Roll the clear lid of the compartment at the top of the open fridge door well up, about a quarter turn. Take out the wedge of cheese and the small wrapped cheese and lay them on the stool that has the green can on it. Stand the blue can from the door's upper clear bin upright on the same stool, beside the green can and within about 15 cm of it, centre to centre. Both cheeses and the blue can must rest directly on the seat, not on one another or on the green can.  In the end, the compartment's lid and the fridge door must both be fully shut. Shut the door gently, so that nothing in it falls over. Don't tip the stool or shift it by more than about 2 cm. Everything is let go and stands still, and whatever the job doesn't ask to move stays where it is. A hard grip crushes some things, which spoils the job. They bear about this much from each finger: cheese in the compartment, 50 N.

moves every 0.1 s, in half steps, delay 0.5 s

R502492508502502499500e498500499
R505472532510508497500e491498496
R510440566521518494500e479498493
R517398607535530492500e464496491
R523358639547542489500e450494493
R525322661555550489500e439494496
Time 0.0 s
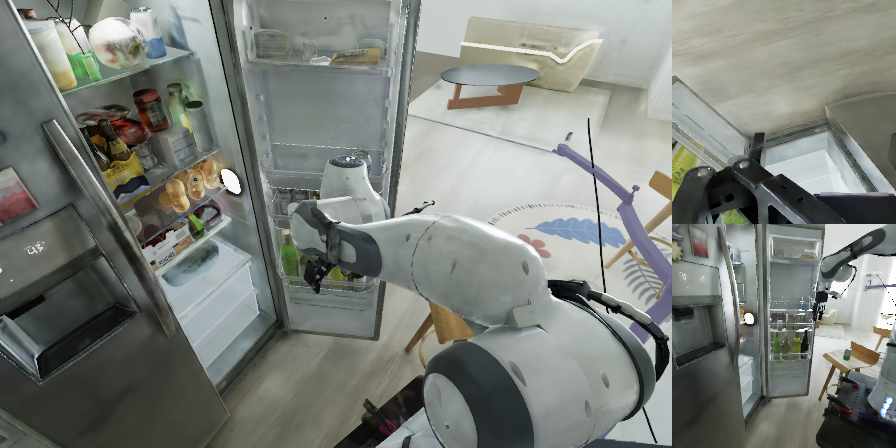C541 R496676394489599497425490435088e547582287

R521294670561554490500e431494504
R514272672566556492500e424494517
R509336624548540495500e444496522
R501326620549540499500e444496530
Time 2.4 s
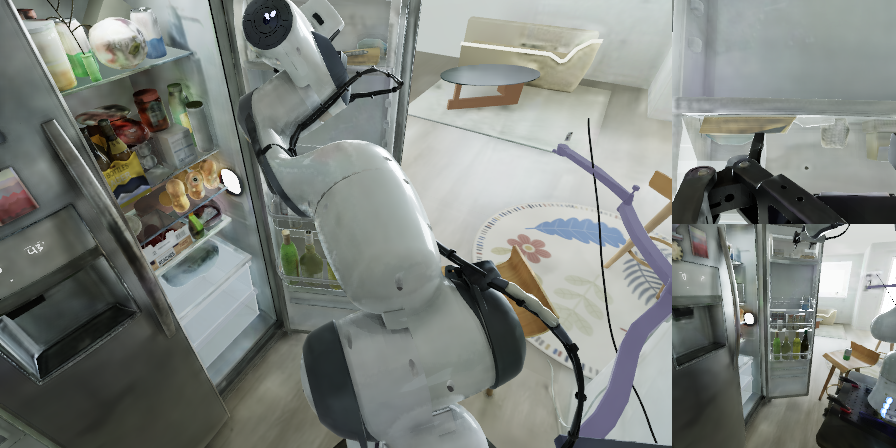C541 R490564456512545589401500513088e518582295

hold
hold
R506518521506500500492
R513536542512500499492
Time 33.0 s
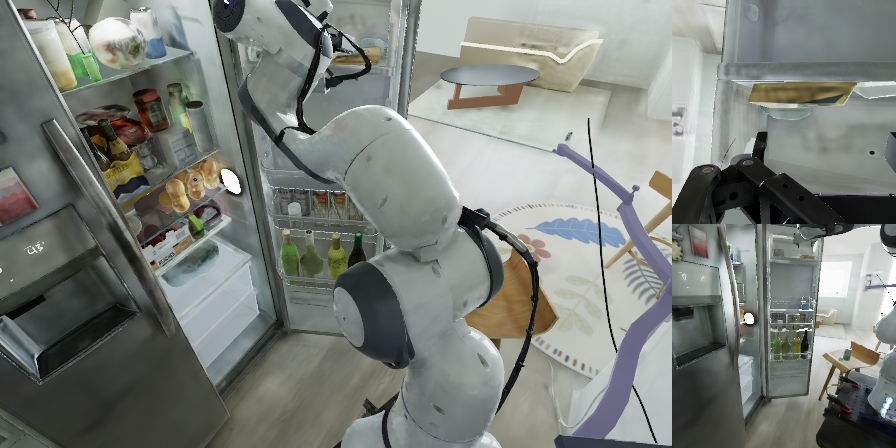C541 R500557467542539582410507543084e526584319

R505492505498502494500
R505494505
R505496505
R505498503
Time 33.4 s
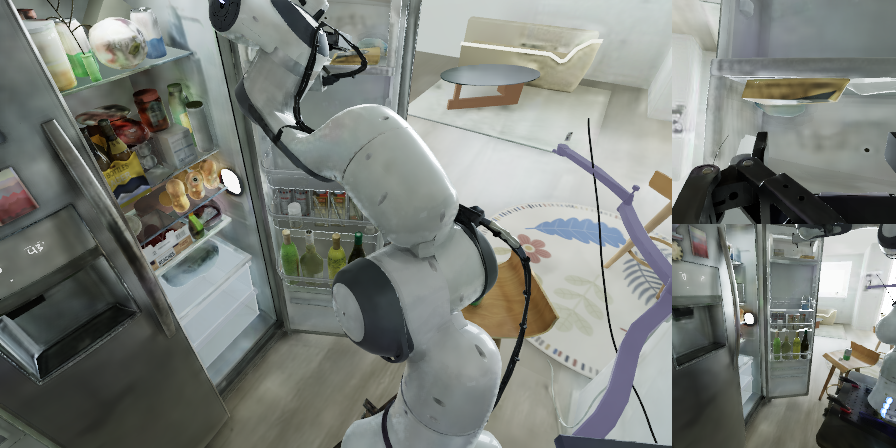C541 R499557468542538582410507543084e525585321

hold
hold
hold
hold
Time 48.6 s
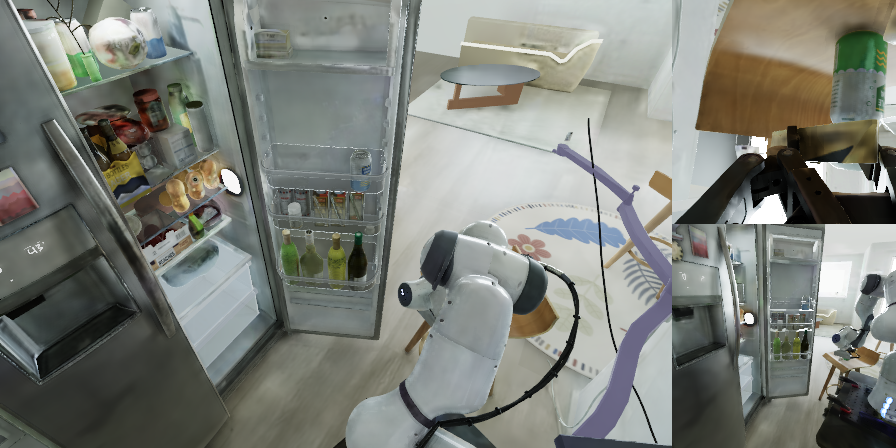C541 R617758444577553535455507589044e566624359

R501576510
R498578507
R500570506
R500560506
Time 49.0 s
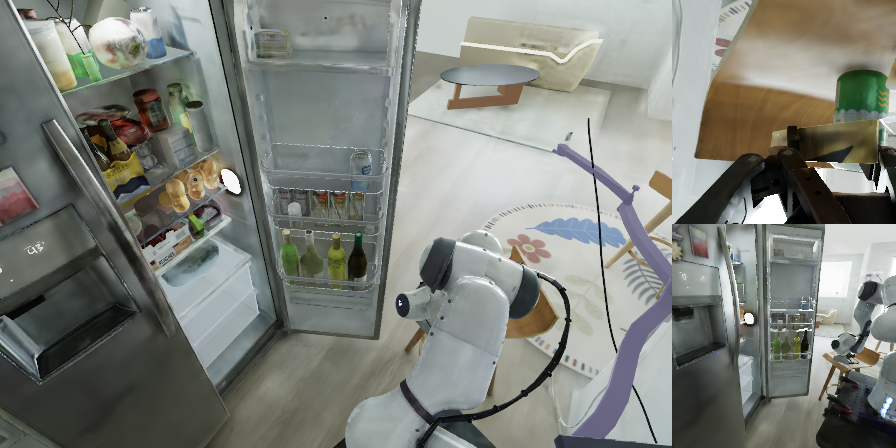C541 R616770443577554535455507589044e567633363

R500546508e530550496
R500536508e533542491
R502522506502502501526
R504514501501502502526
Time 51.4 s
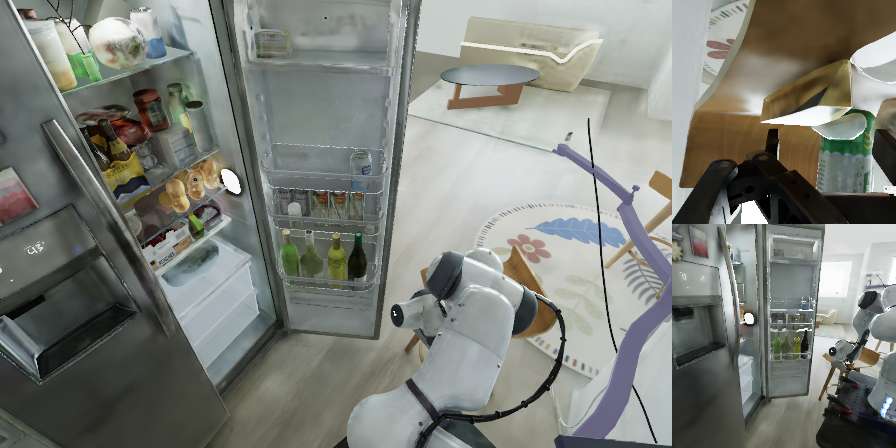C541 R614780446577552537454506589070e572643363

R489464453496504501491
R495490460497504503500
R499498467497506503500
R499496473497506505500
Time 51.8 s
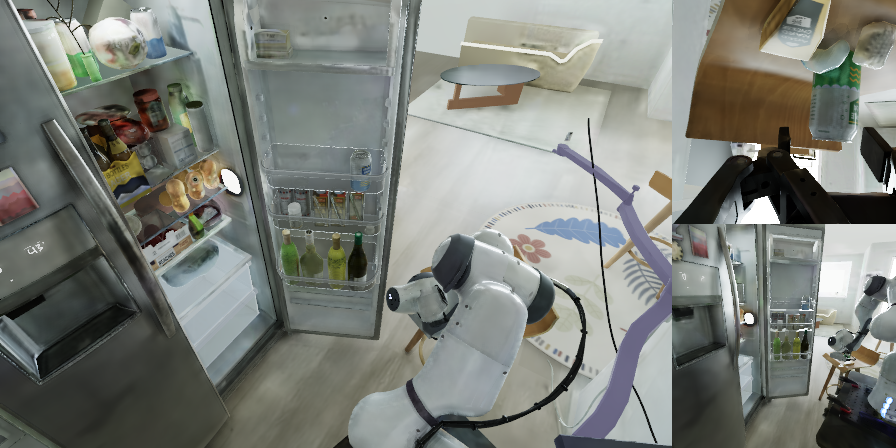C541 R608758445577552537454505588050e571626358

R499492480
R499490488
R498492494
hold
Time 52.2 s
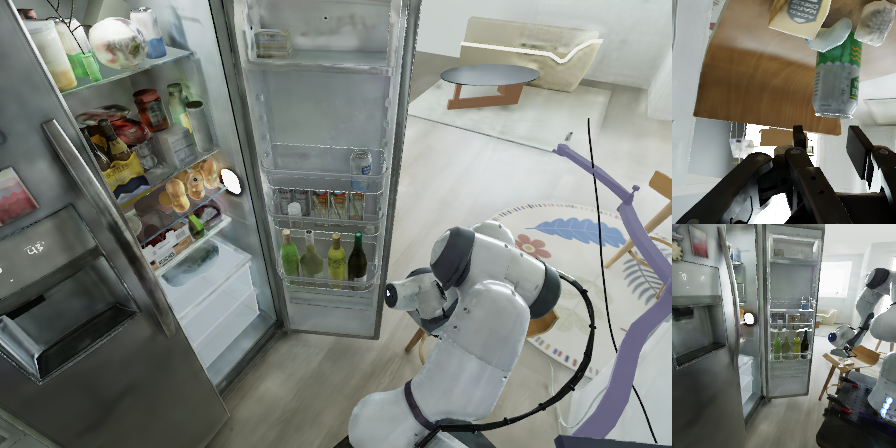C541 R606751442577552537453507588036e569619354

hold
R501506502
R501506502
R501506502
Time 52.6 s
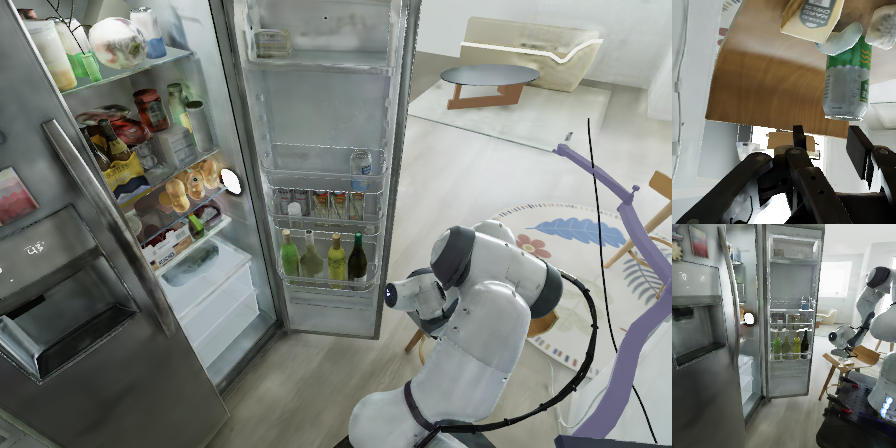C541 R606751440578553535455507589036e568618353

R501504504
R499504504
R499504504
R499502504
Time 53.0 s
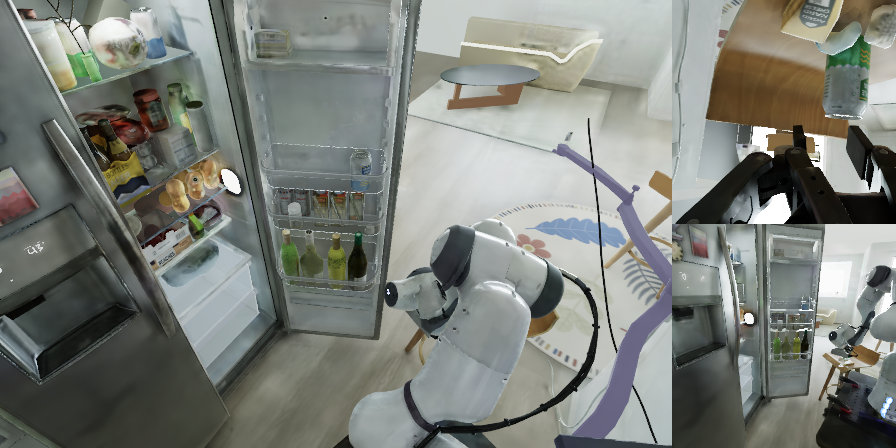C541 R606750439577553535455507589036e568616353

R499502504
R489472507497494497500
R481442507494490493500
R469398508489484491500
R459362503484480488500
R451338497482478486500
R448328491479476485500
R448328485479476485500
R449332481477476485500
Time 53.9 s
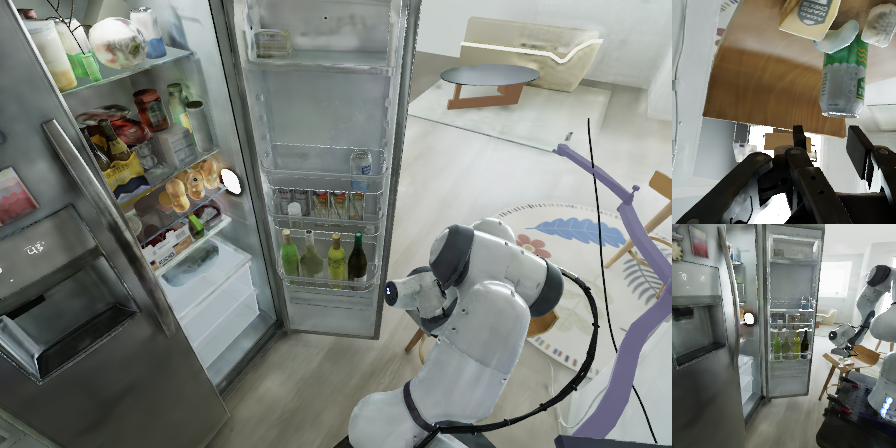C541 R605748440577553536453508588036e567614352

R451336480477476483500
R453338480477474483500
R453340480479474483500
R455342479479476483500
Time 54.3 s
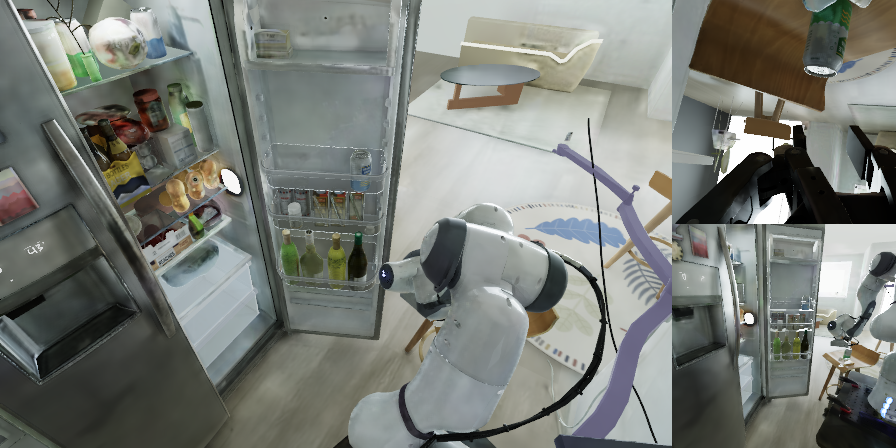C541 R599728444575552540445517582036e560603344

R456344477476476482500
R457346479476476482500
R457348479476476482500
R457350480476476482500
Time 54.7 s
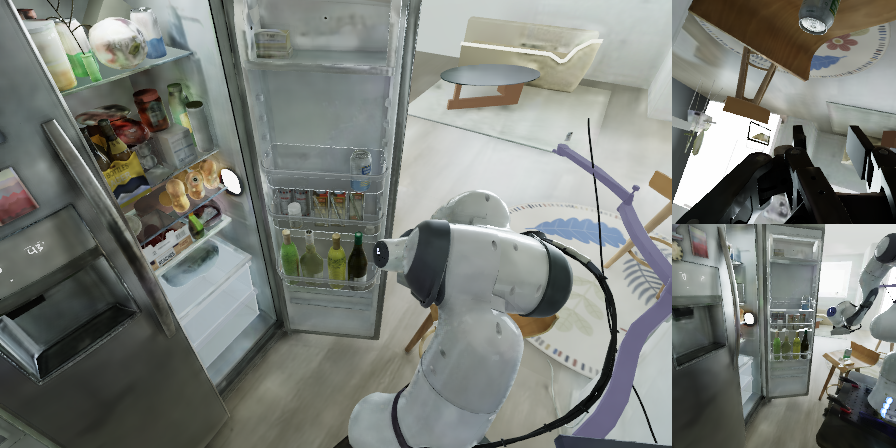C541 R591704445573552544437528572036e549591330

R457354480476476482500
R457356480478476479500
R457358485478476479500
R458358489480476479500
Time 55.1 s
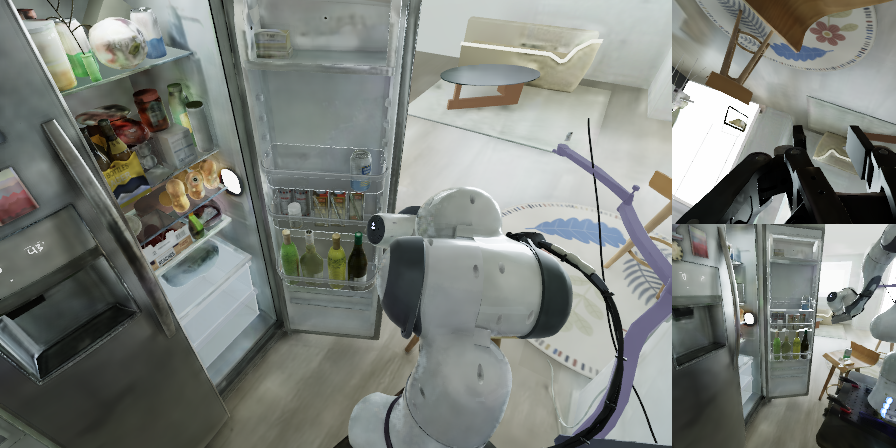C541 R584681446570552548430538561036e539584317

R457358495480476479500
R458360499482476478500
R457364501483478476500
R457366503482478474500
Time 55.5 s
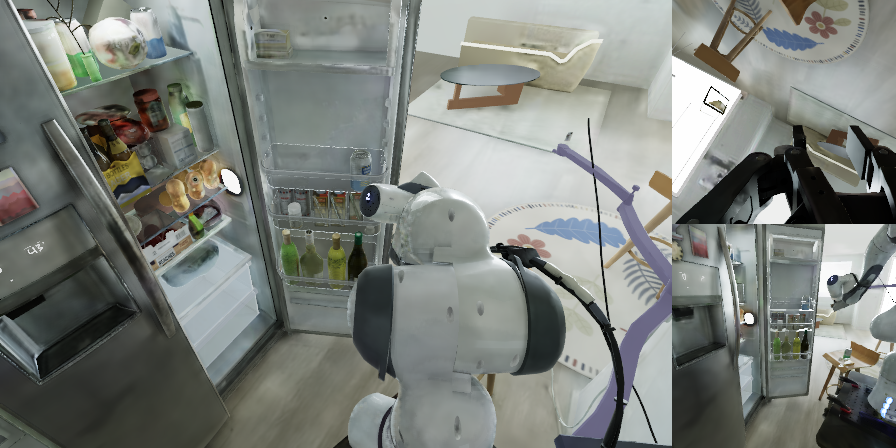C541 R577658446568552552426548548036e530581304

R455368504484480471500
R454370506484480471500
R453370509485480469500
R451372511487480468500
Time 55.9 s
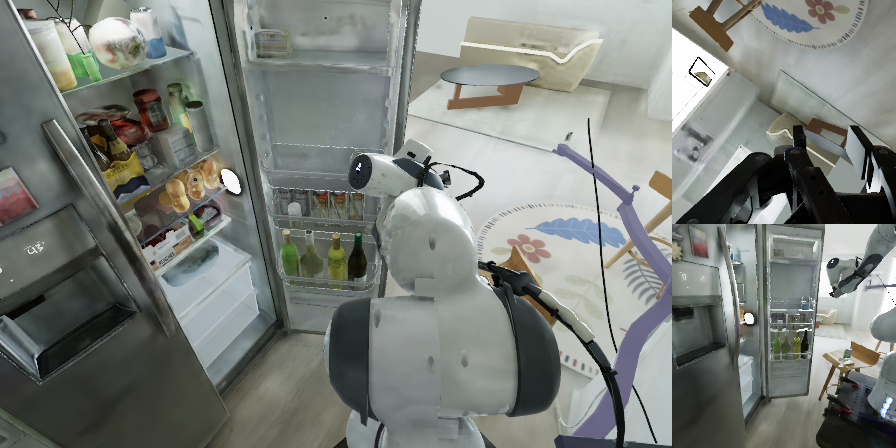C541 R569637446566550557426556537036e524581295

R452374513489480468500
R450374516489480468500
R449376518491480465500
R446376521492480465500
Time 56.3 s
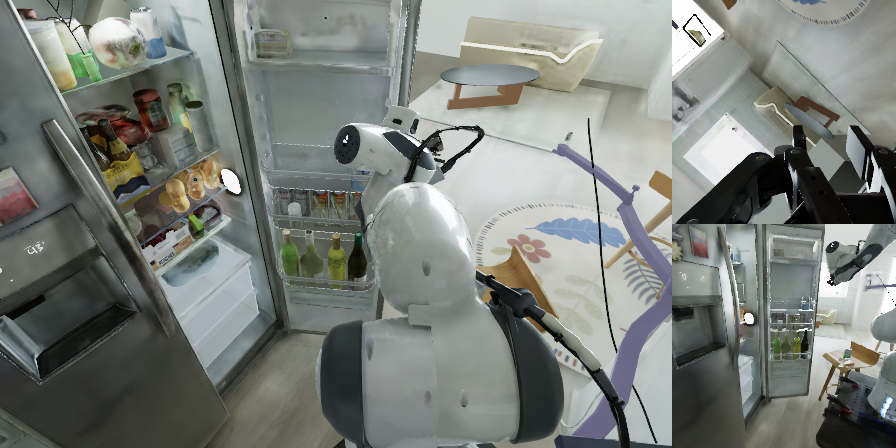C541 R559612448563543565430567523036e523581289

R444376523492480465500
R445374525494480462500
R442374532496478462500
R442376539496478462500
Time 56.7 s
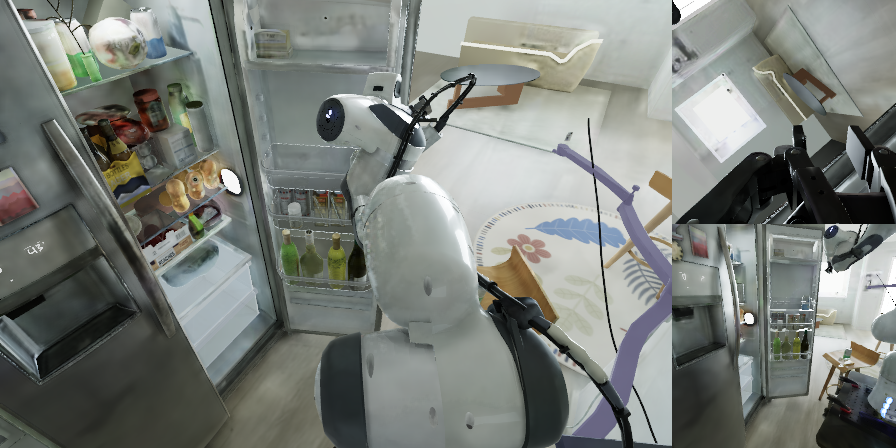C541 R550591450560534573439578513036e523581286

R435380551500474461500
R429382561504470460500
R424396572510468462500
R422408579515466463500
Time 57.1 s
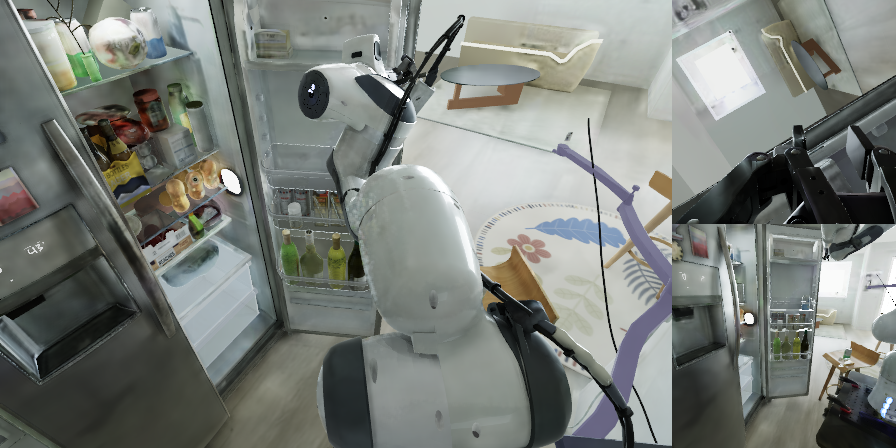C541 R539570451555525580451587507036e523581286

R420422586517466464500
R416428589520466466500
R443454572514476475500
R467474553508488483500
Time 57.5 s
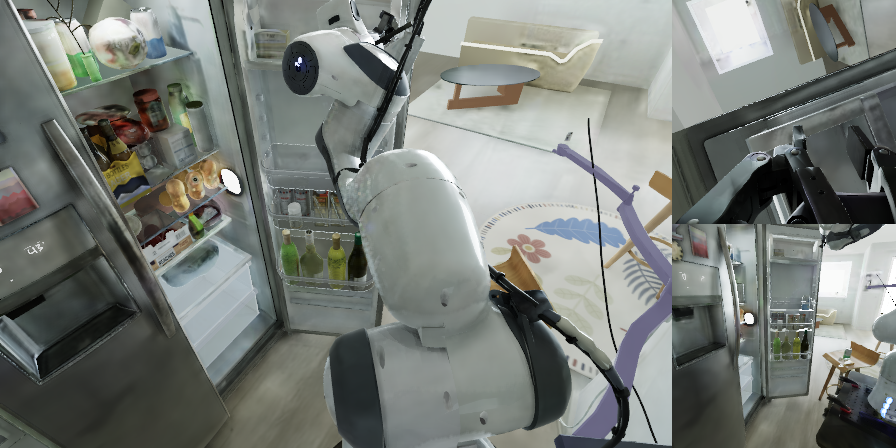C541 R528551454545514588465594503036e525581290

R487490537504496491500
R494496524500500494500
R495498520
R496502518
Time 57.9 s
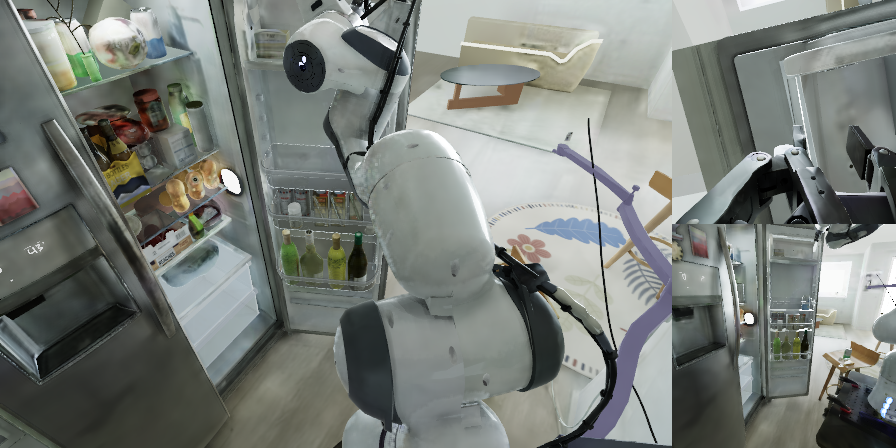C541 R516538462530499596480598508036e527581298

R500504516
R504504514
R506502507
R506500500
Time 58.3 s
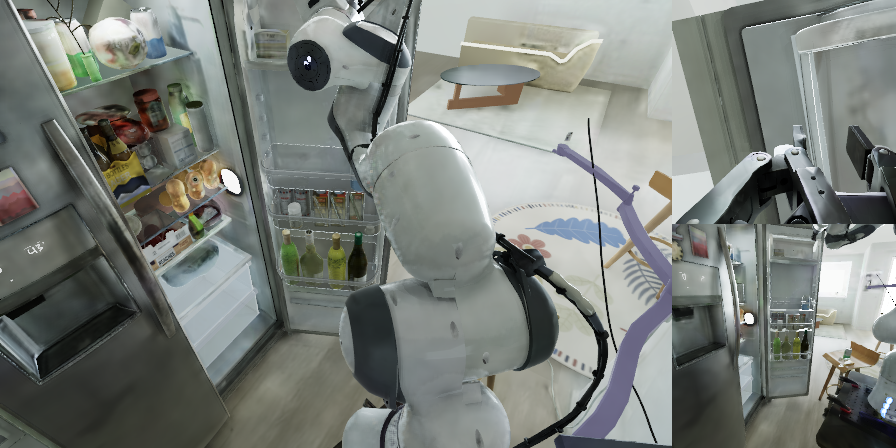C541 R513536466525496597482598509036e529581302

R505498496
R505498495
R505500495
R503502497
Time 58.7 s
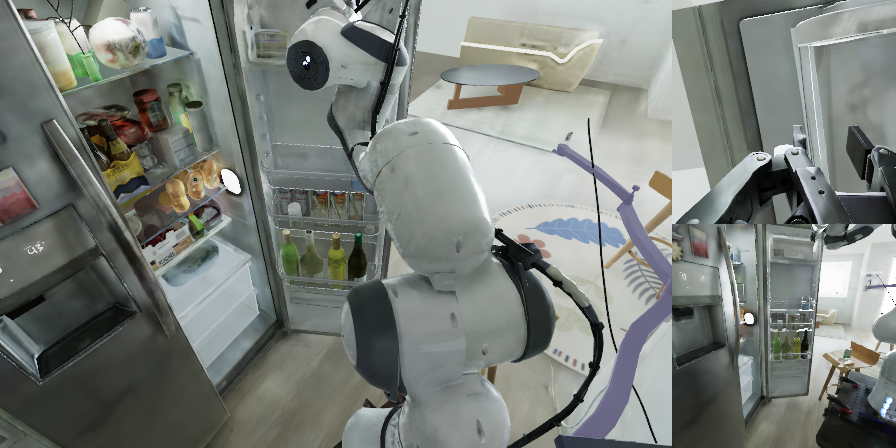C541 R512536468525495597484598509036e529581304

R503502495
R501502496
R499502496
R499502496
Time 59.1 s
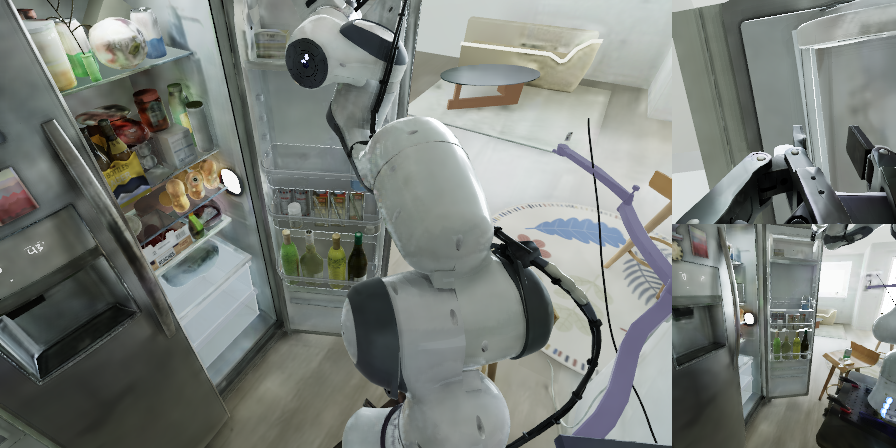C541 R513536468526495597485598509036e529581305

R501502496
R501502496
R501504498
R501504498
R501506498
R501504498
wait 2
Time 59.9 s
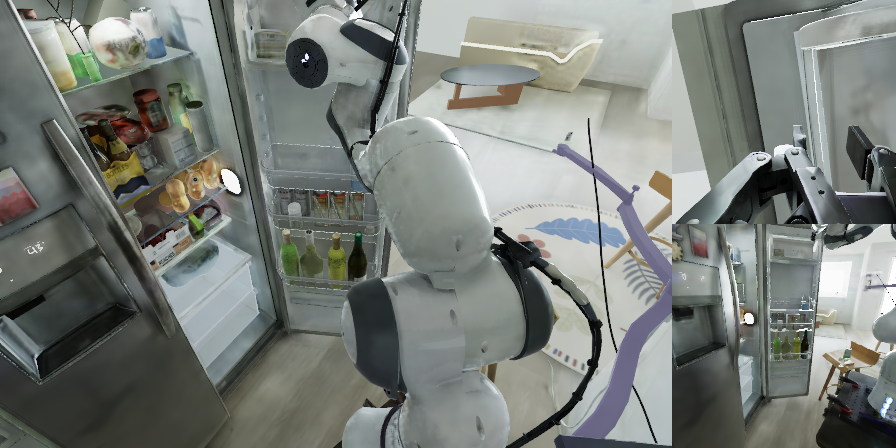C541 R513535468526495596485598509036e529581305

hold
hold
hold
hold
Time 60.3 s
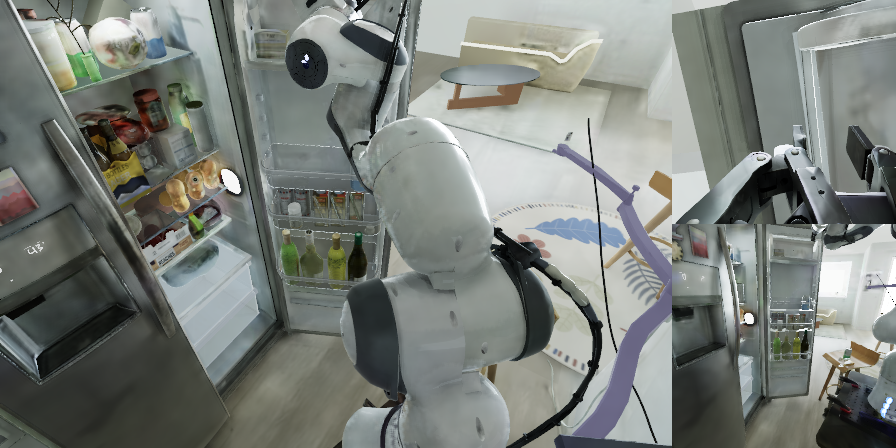C541 R513536468526495596485598509036e529581305

R503496528
R506490554
R509486578
R506480598
R503478603
R501478601
R497478594
R494480586
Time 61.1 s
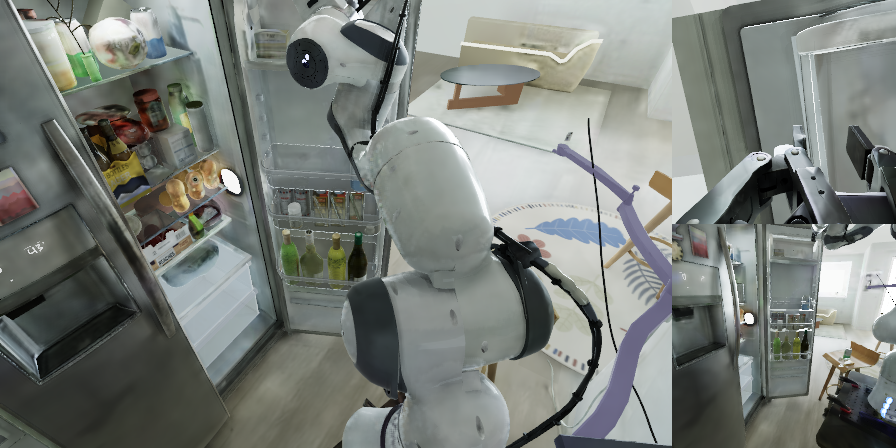C541 R514536469527496596485598509036e529581306

R491494567
R491508550
R488518524
R485520504
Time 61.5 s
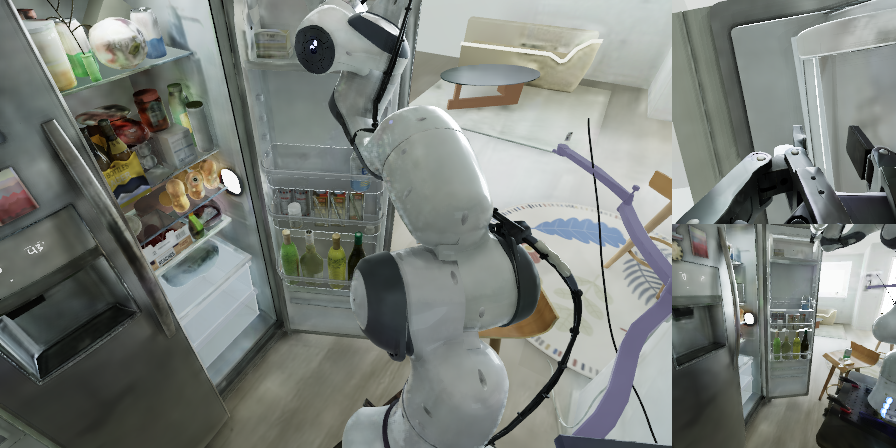C541 R517535480527497596484598508036e532584318

R482520486
R481526474
R482534463
R484538457
